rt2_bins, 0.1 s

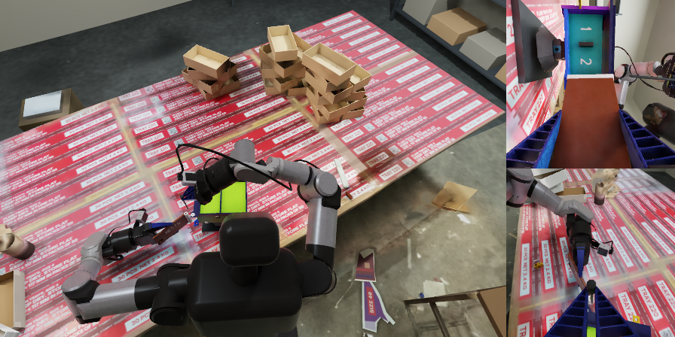R 296 196 318, -8 82 -57, 98 16 9, 10. L 264 277 135, 25 -97 4, 3 5 100, 72. Camera -200 -37 1220, 55 -1 -83, -6 -100 -3

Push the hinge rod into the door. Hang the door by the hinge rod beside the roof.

0 128 127 126 128 131 127 255 128 128 128 128 128 128 178
